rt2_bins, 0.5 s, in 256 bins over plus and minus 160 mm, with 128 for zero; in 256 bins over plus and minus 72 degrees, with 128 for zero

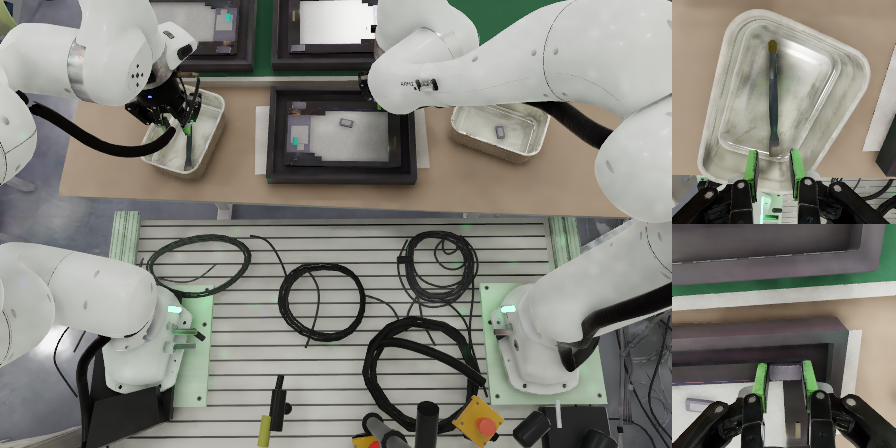R 425 -103 37, 0 0 -100, -2 -100 0, 28. L 336 318 90, -11 0 -99, 4 -100 0, 27. Camera -144 10 973, 31 0 -95, 0 -100 0

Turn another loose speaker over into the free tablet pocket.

0 128 128 130 128 128 128 120 128 128 128 128 128 128 171
